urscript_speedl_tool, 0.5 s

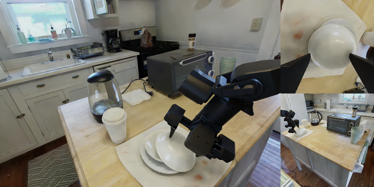R 105 337 308, -39 89 23, -78 -45 44, 86. Camera 409, -4 46 89, 100 9 0

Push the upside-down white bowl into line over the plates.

speedl(in_tool([-0.001, 0.009, -0.003, 0.14, 0.00, 0.00]), a=5)
rq_move(0)
